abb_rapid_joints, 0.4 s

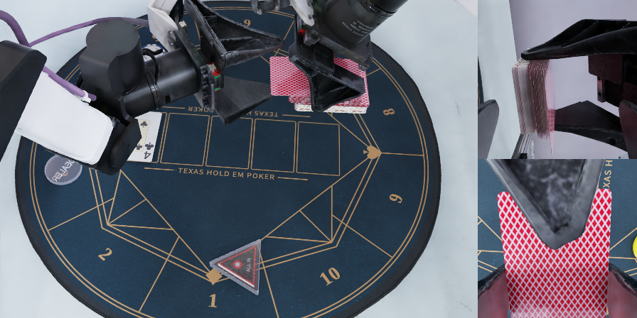R joints 25 123 115 -68 -31 -62, 389 -58 142, -2 56 -83, 100 1 -2, 63. L joints -22 119 52 66 38 -86, 398 1 159, 50 -87 0, -6 -3 100, 86. Camera -127 16 731, 56 2 -83, 4 -100 0
T_ROB_R: MoveAbsJ [24.9,123.1,114.8,-67.7,-31.0,-61.6], vmax, fine, tool0;
T_ROB_R: g_MoveTo 62.8;
T_ROB_L: MoveAbsJ [-22.5,118.6,51.6,66.4,38.0,-85.8], vmax, fine, tool0;
T_ROB_L: g_MoveTo 85.8;

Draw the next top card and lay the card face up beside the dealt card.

T_ROB_R: g_MoveTo 56.3;
T_ROB_L: MoveAbsJ [-21.8,118.7,50.7,64.8,39.7,-86.9], vmax, fine, tool0;
